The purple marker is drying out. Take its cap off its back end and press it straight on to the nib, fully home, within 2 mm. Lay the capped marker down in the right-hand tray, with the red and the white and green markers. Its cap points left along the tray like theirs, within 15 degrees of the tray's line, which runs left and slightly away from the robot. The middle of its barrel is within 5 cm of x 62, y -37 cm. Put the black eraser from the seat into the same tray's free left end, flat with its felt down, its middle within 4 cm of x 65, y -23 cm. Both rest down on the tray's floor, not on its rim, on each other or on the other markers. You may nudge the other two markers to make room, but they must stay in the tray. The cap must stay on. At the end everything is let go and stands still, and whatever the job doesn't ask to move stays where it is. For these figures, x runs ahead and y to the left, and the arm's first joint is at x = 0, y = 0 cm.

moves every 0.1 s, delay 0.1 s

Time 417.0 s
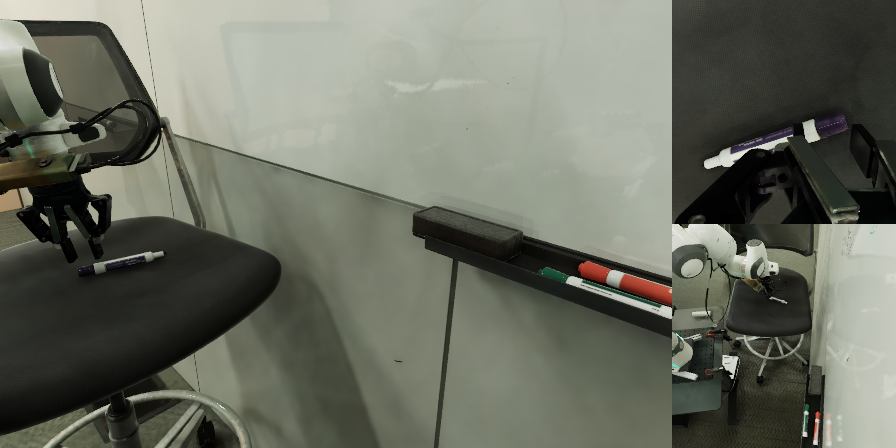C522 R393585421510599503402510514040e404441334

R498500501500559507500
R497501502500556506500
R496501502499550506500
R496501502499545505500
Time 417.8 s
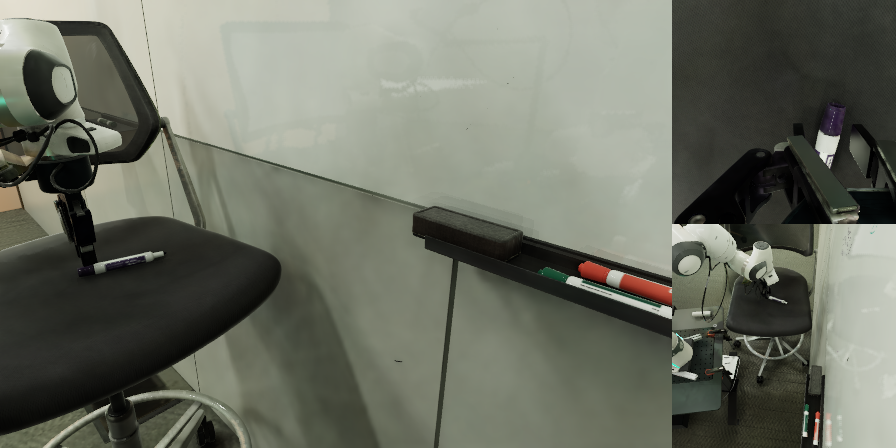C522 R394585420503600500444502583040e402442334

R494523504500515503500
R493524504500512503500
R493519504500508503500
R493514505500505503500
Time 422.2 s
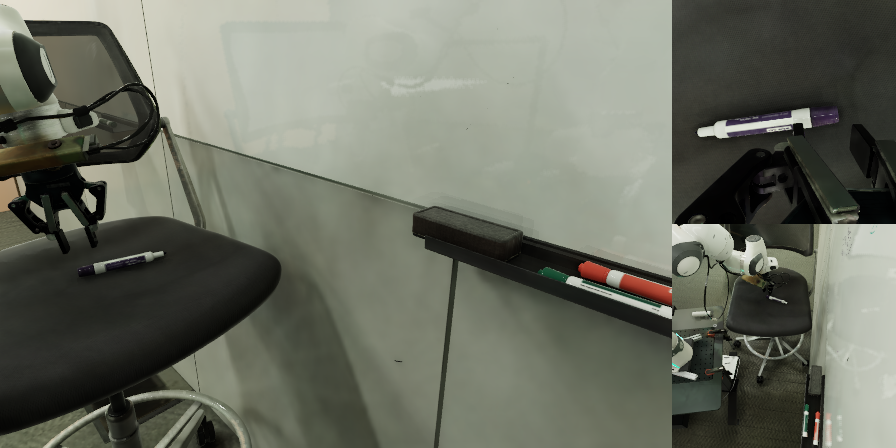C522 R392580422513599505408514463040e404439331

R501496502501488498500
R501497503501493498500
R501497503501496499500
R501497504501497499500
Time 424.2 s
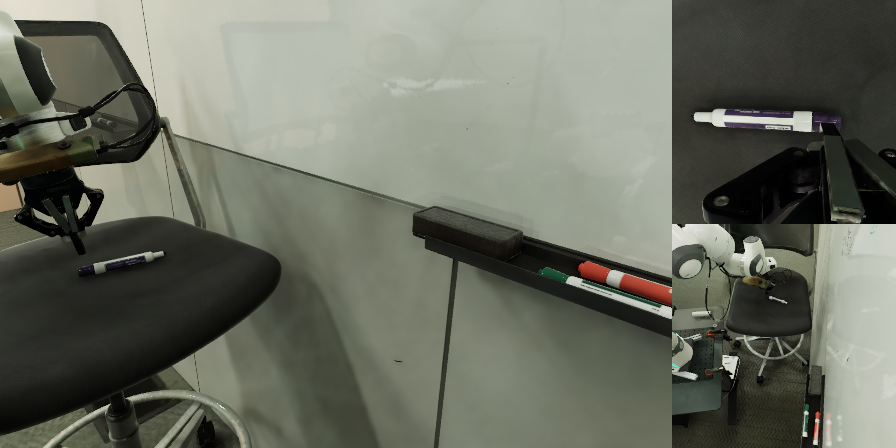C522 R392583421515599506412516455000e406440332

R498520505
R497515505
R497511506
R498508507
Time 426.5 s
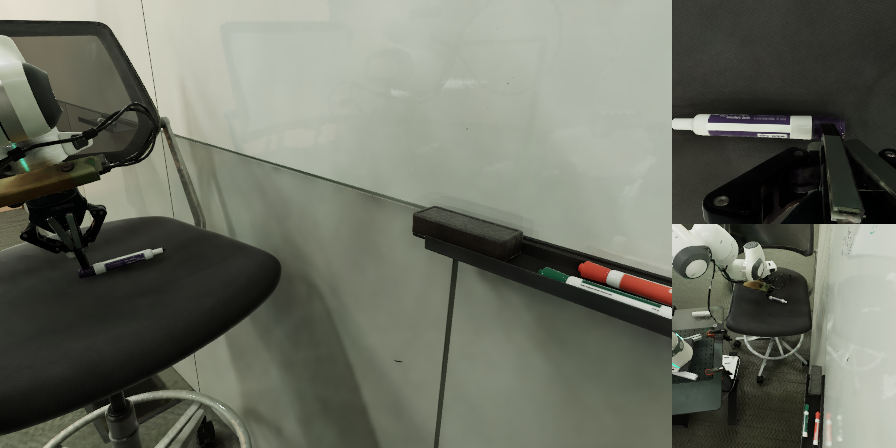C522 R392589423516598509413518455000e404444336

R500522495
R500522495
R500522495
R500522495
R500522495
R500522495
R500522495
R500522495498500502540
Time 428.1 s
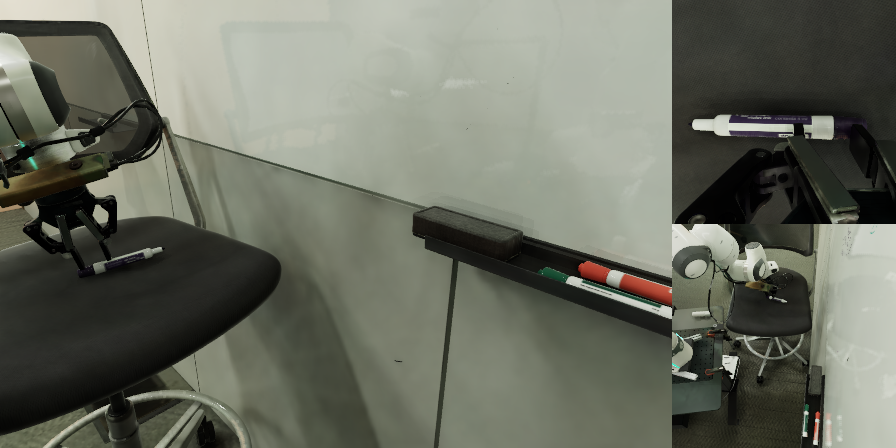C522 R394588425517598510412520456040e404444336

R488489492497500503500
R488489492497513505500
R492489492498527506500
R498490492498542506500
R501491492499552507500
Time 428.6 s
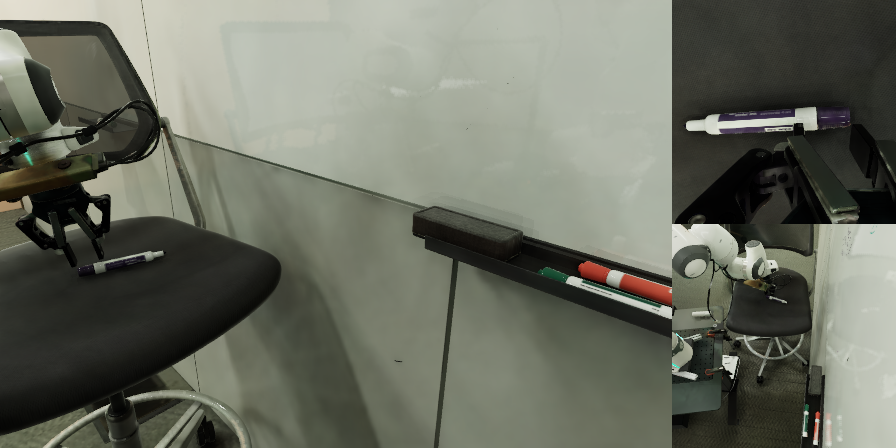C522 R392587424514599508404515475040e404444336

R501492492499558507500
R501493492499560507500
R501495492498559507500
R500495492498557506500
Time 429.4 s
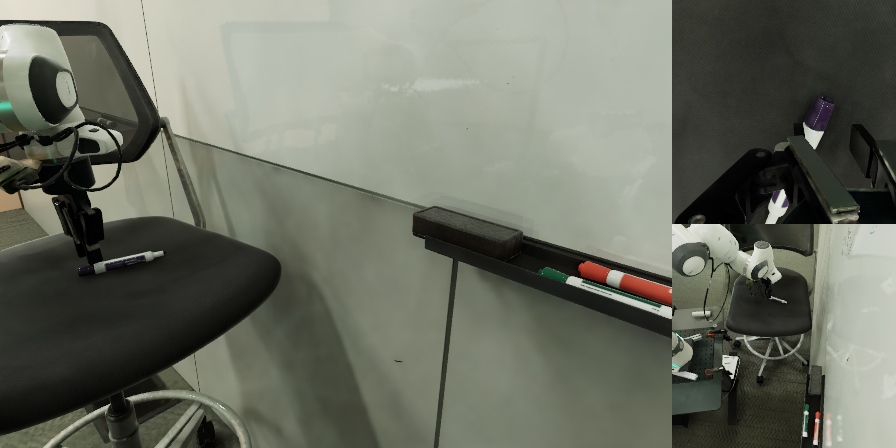C522 R393586424504600501432501573040e402444336

R498508493498523504500
R497514493498519503500
R496516493498515503500
R495517495499512503500
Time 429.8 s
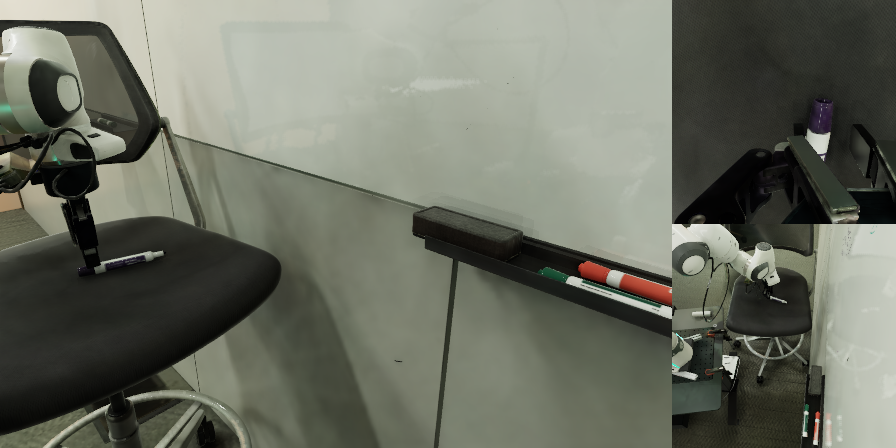C522 R394589423502600500450501586040e402445337

R495513496499508503500
R496508497499505502500
R496504497499503502500
R496502498
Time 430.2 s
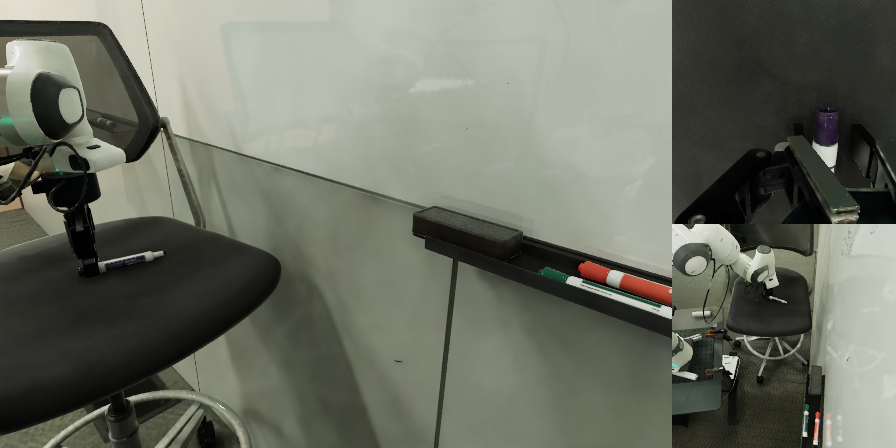C522 R394591423502600500453500588040e401446338

R495502498
R495502497
R496502498
R498502498
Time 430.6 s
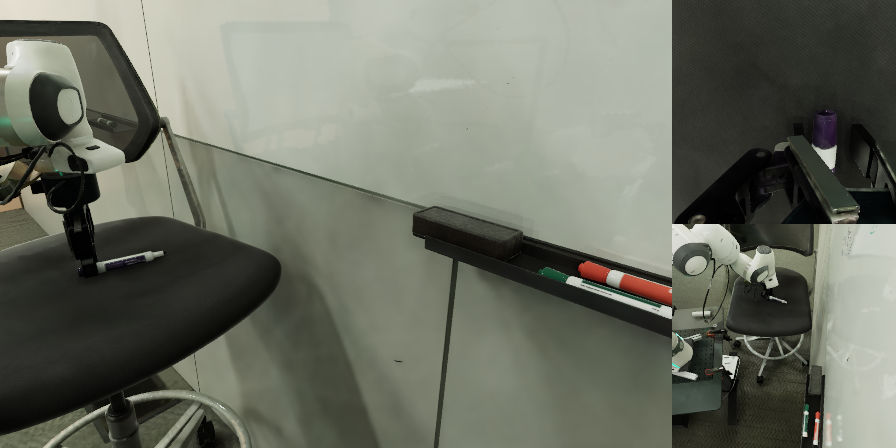C522 R393591423500600500455500589040e401446338

R500501498
hold
hold
hold
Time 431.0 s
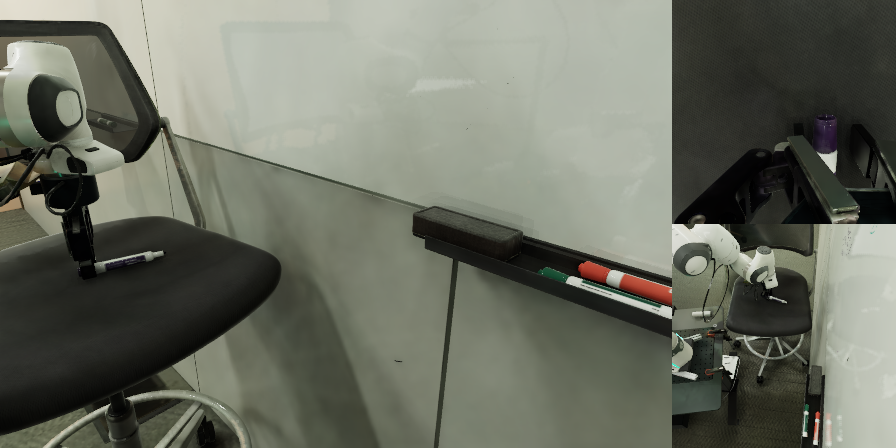C522 R393592423500600500455500589040e401446338

hold
hold
hold
R500494499
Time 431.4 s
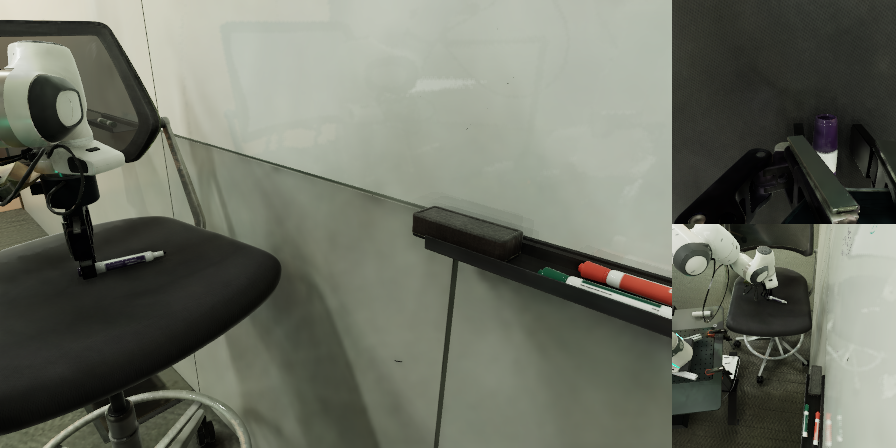C522 R393592423500600500455500589040e401446338

R500488500
R500480500500493499500
R500473499499486498500
R499473497498469496500
R499476495497455494500
R499481495497444493500
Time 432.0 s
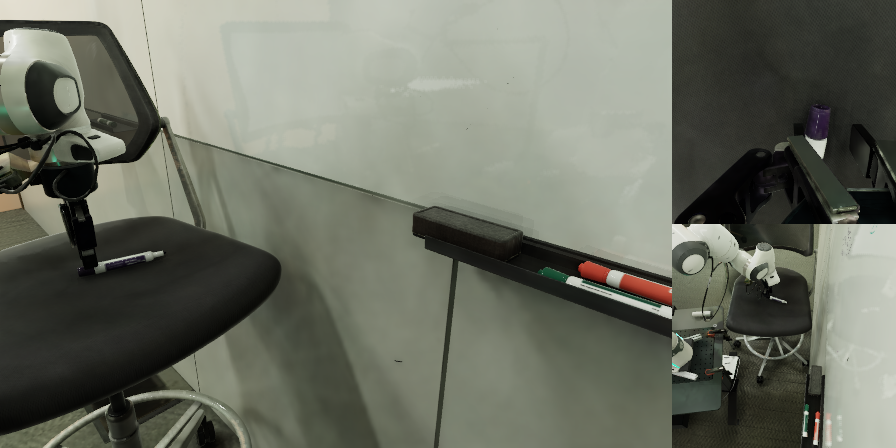C522 R392586424503600500428502570040e401443336

R501484495497438492500
R504485495497436492500
R505485495497435491500
R505485494497440492500
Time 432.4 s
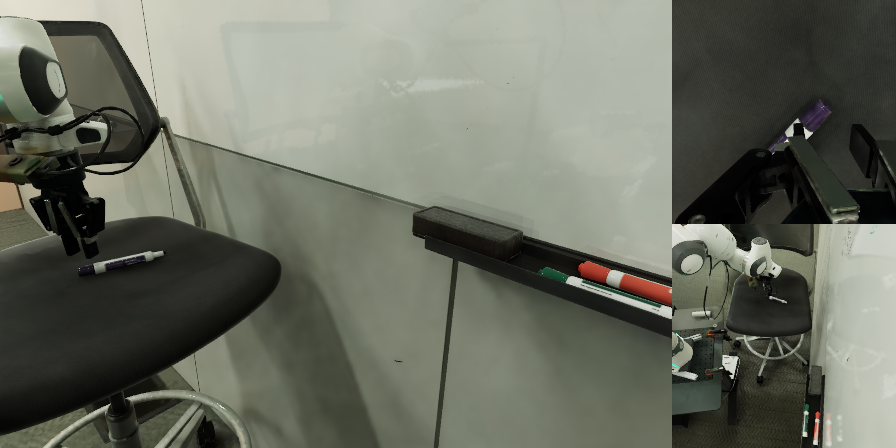C522 R391583424509600502401509512040e402442334

R505485492498445492500
R505486492498455493500
R505486492499462494500
R504488493499472495500
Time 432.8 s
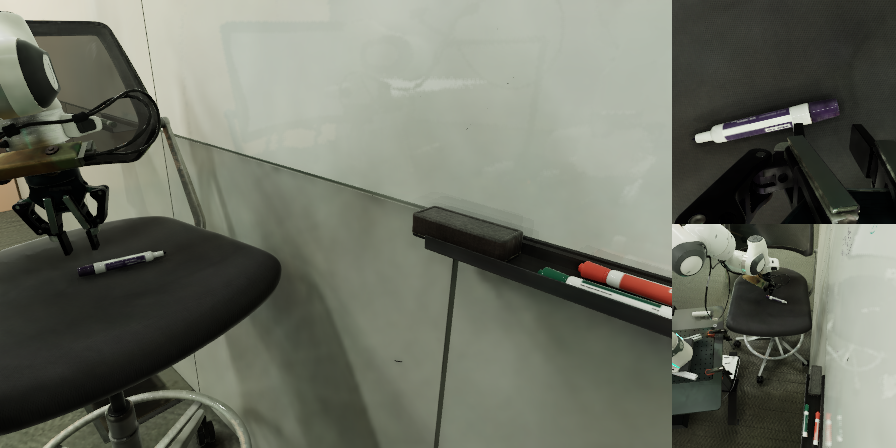C522 R391582424513599505405514471040e403441333

R503489494500480497500
R503491495501488498500
R503492496501493498500
R503492496502496498500
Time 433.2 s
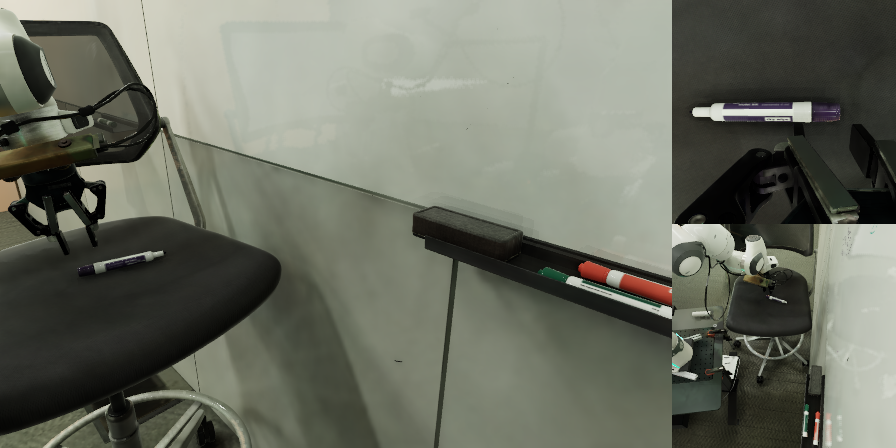C522 R391581423514599506411515456040e404440332

R503492497502497499500
R503492497
R503493497
R502495498
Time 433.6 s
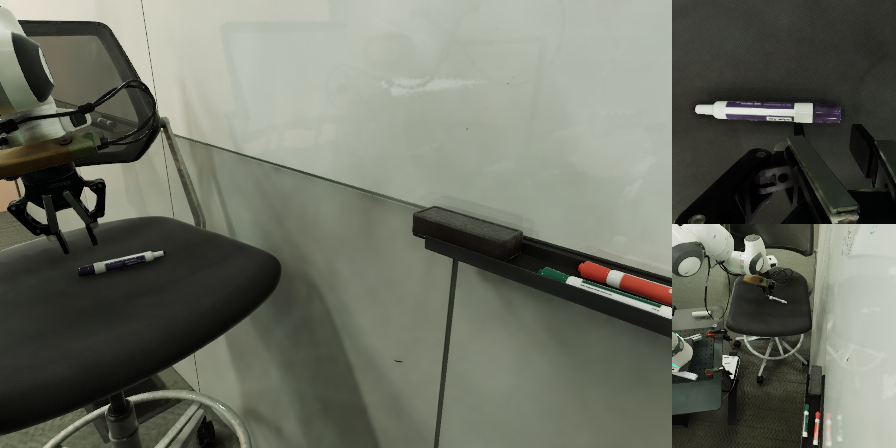C522 R392579422515599507413516454040e404439331

R500498499
hold
R498501501
R499501501
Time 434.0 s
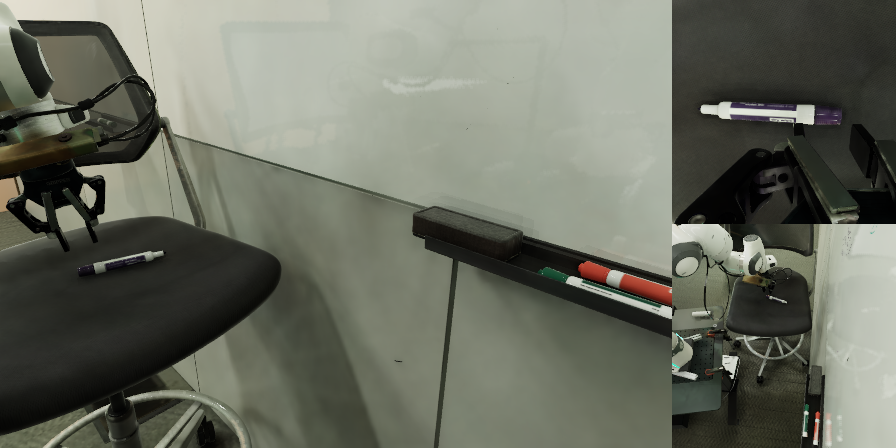C522 R392579422515599508413516453040e405438330

hold
hold
hold
hold
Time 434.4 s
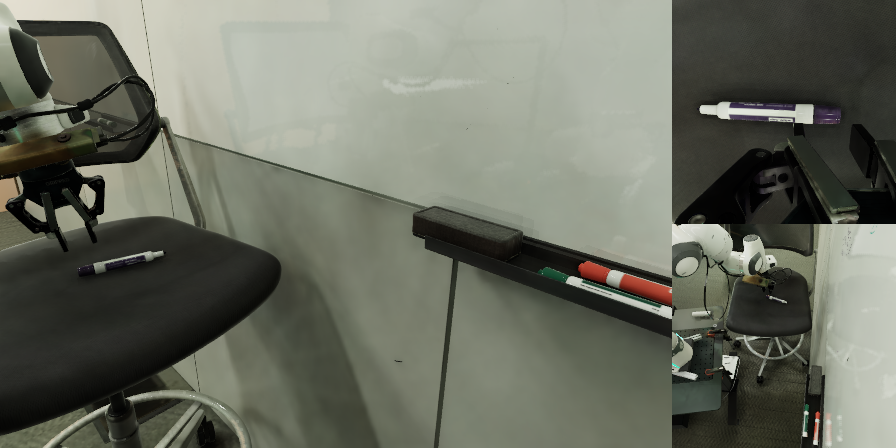C522 R392579422515599508413516454040e405438330

hold
hold
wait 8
R500505502500500500460
R500510503500500500460
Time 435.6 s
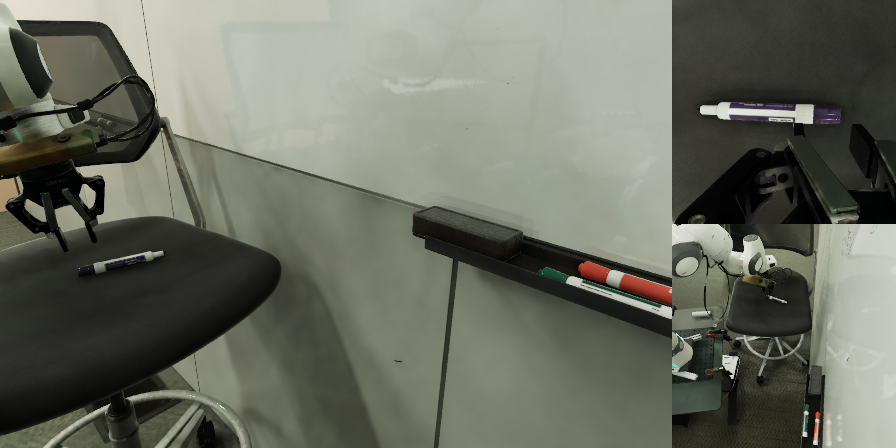C522 R392579422515599508413516454032e405439331

R499515504500500500463
R499520505500500500473
R500520505500500500482
R501520504500500499492
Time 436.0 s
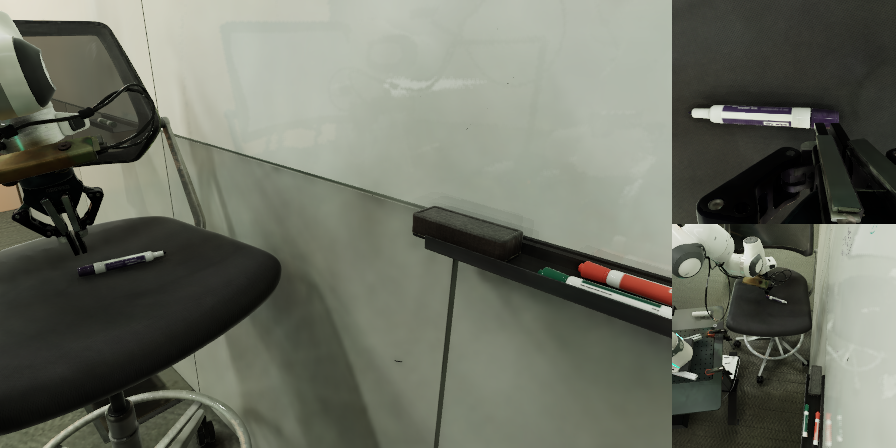C522 R391583422514599507413516454000e405440333

R501516503
R500513502
R500508503
R500505504
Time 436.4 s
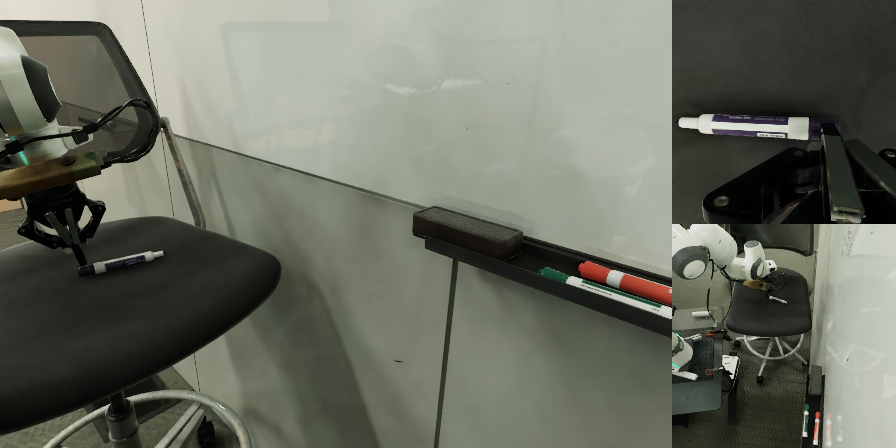C522 R392587421514599507413516454000e405443335

R501502504
R501501504
R501501504
R501501504
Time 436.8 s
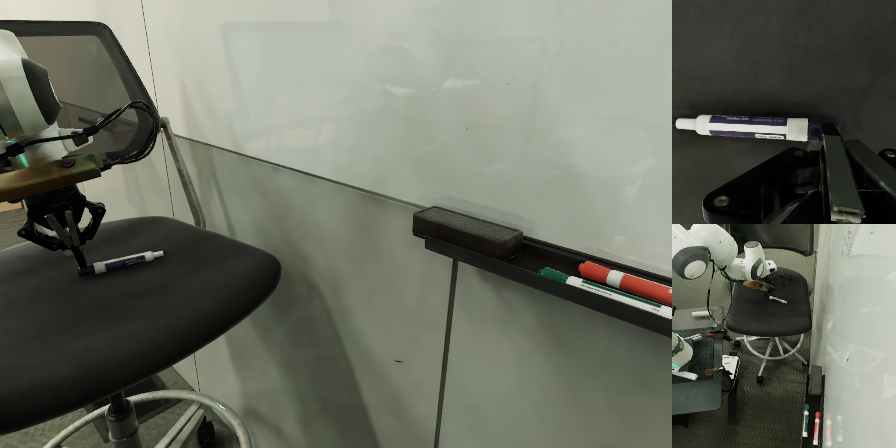C522 R392587421514599507413516454000e405443335

R500501503
R500501502
hold
hold
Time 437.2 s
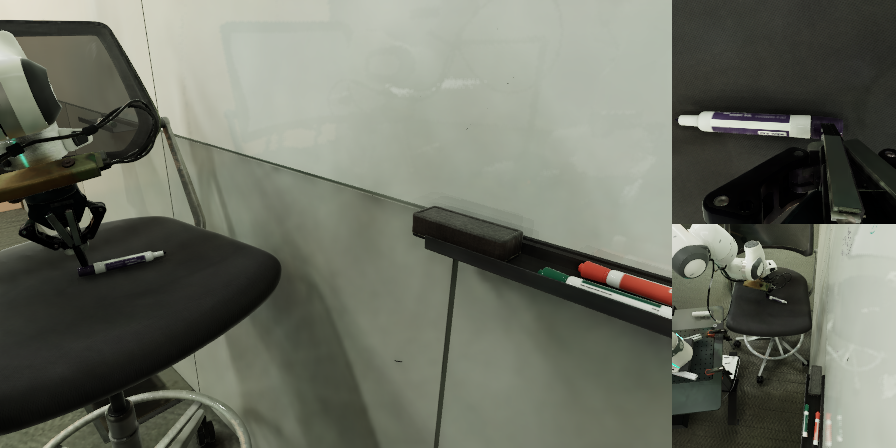C522 R392588422515599508413517454000e404443335

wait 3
R500503499
R500506500
R500509500
R499511500
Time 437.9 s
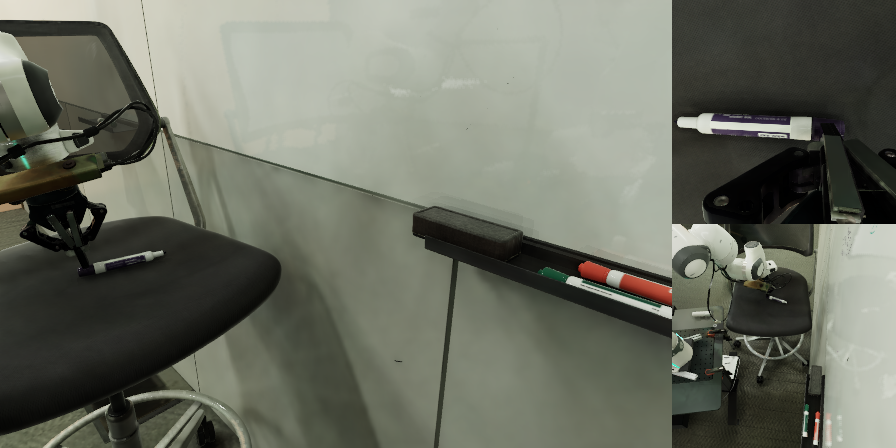C522 R392588422515599507413517454000e404444336

R499518499
R499526498
R499528497
R498531496
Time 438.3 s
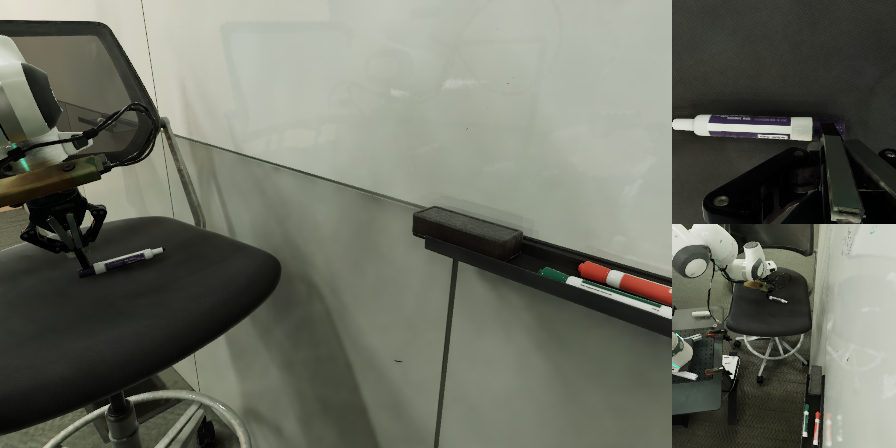C522 R392589423517598509413519454000e404444336

R498531495
R498531495
R498531495498500503500
R498531495498500503500
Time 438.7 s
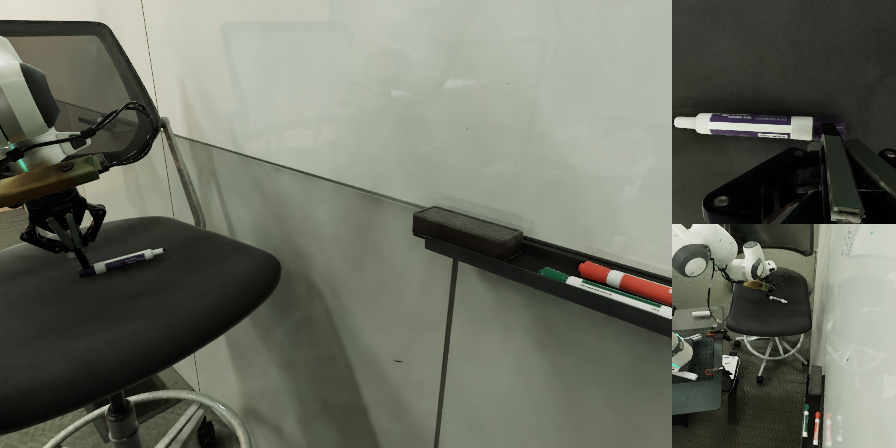C522 R392589423517598509413519454000e403444336

R498531495498500503500
R498531495498500503500
R498531495498500503500
R498531495498500503500
R498531495498500503514
R498531495498500503512
R498532494498500503509
R494533492498500504500
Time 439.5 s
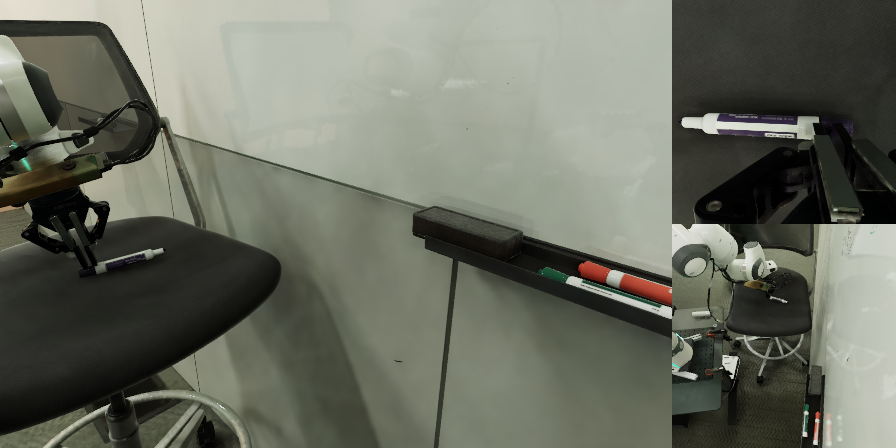C522 R393588424518598509413520455013e403444336

R493533492498500504500
R494532491497500504500e504517514
R494532491497500503500
R494532491497500503500
R494532491497500503500
R494532491497500503500
R494532491497500503500
R494532491497500503500
R494532491497500503500
R494532491497500503500
R494532491497500503500
R494532491497500503500
R494532491497500503500
R494532491497500503500
R494532491497500503500
R494532491497500503500
R494532491497500503488
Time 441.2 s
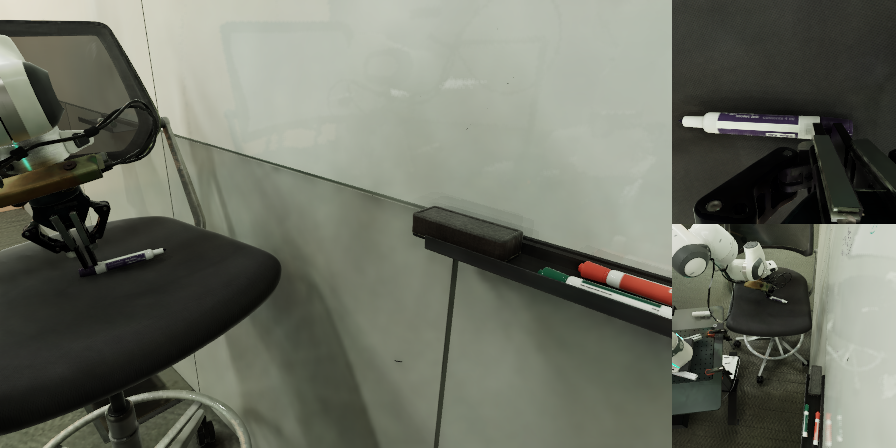C522 R393588424518598510413520455010e403444336

R494532491497500503488
R494532491497500503491
R497530490497500503500e504516513
R497529491497500503500
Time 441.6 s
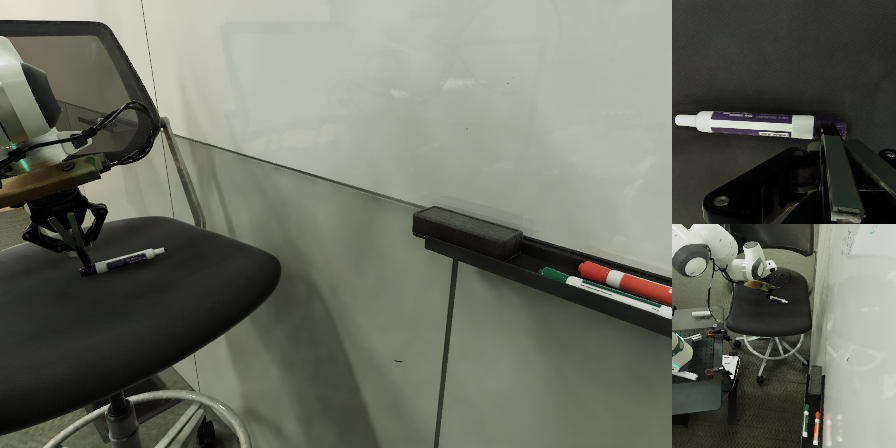C522 R392589424517598510413520455000e403444336

R497529491497500503500
R497529491497500503500
R497529491497500503500
R497529491497500503500
R497529491497500503500
R497529490497500504500
R497529490496500506500
R497529490495500507500
R497529490495500508500
R497529490495500508500
R497529490495500507500
R496529490495500506500
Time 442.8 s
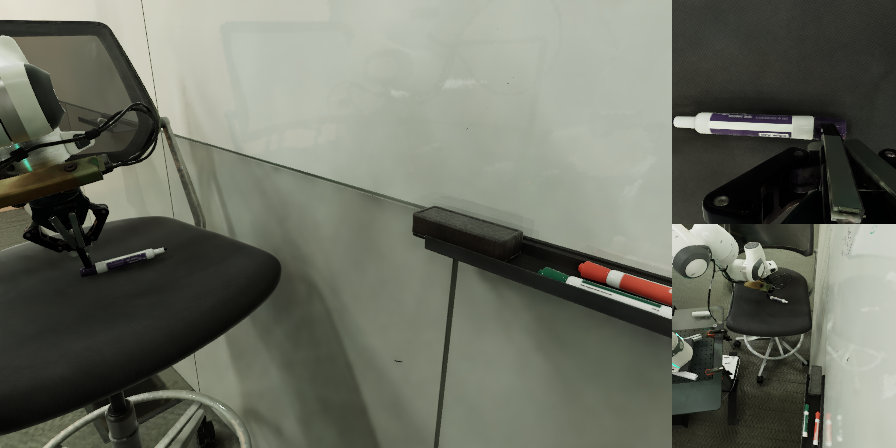C522 R392589424515598509413518455000e404444336

R496529490495499506500
R496529491496499505500
R496529491496499505500
R496529490496499505500
R496529490496499505500
R496529490495499506500
R496529490494499508500
R496529490494499509500
R496529490493500509500
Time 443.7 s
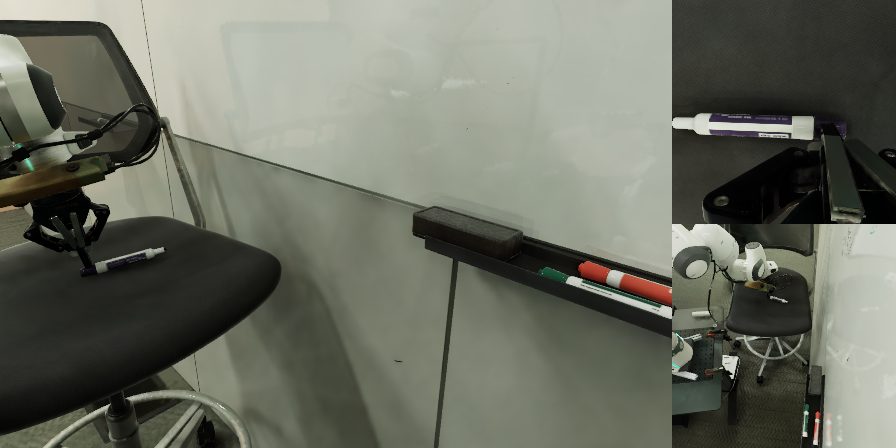C522 R392589424513599508412516454000e405445336

R496529490494500508500
R496529490494500507500
R496529490495499506500
R496529490495499505500
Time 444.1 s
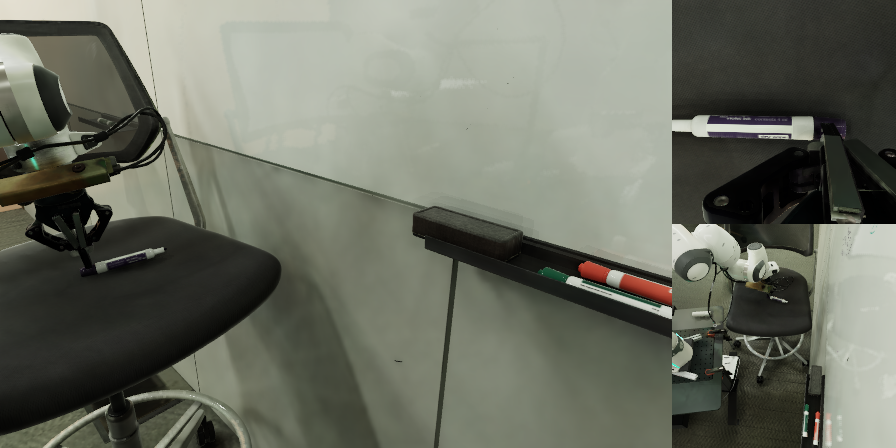C522 R392589424511599508412513455000e407445336

R496529490495499505500
R496529490495499505500
R496529490495499505500
R496529490495499505500
R496529490495499505524
R496529490495499505524
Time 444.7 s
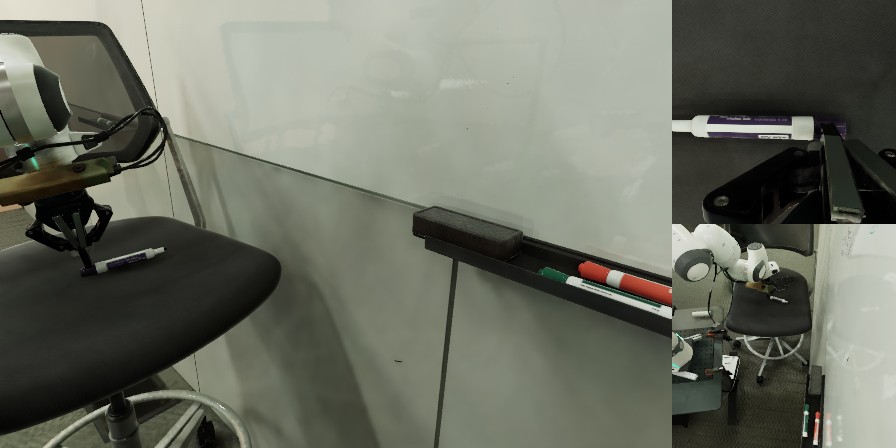C522 R392589424511599508412513454007e407445336

R496529490495499505522
R495530489494500505513
R492530487494499505500
R490530486494499505500
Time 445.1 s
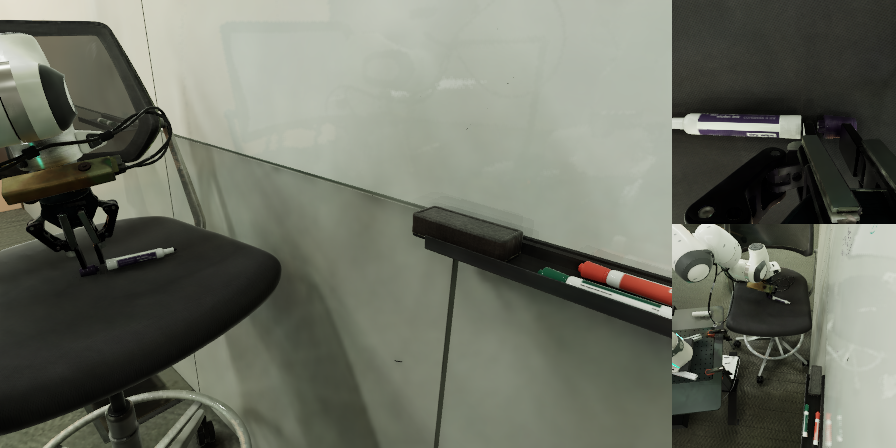C522 R394589425511599508412513455024e407445336

R490530486494499505500
R490530486494499505500
R490530486494499505500
R490530486494499505500
R490530486494499505500
R491530486494499505500
R491530486494499505500
R490530486494499505500
R490530486494499505500
R491530486494499505500
R491530486494499505500
R491530486494499505500
R491530486494500505500
R491530485494500505500
R491525487494500505516
R492520488494500505516
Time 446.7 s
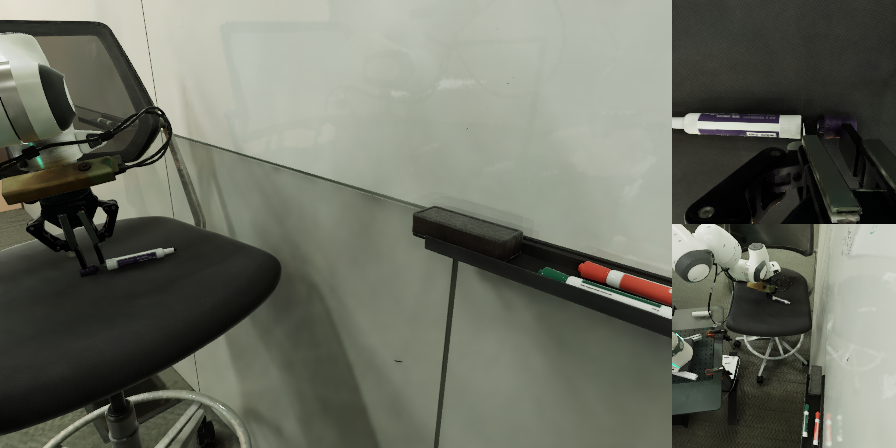C522 R394589425511599508412513455027e408445337

R494507492494499505513
R494493494494499505500
R493488494494508505500
R495484496496517505500
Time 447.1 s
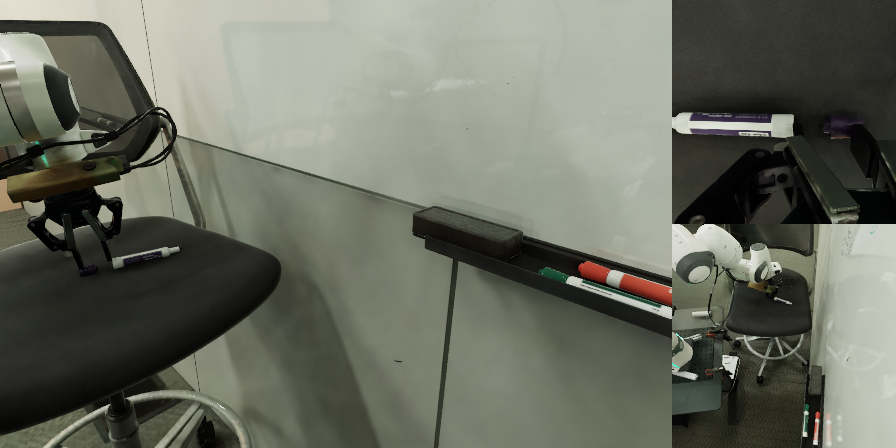C522 R394588426508600506410510458041e409445337

R498485496497533504500
R499487493497547504500
R498489491497556504500
R498491491498561504500
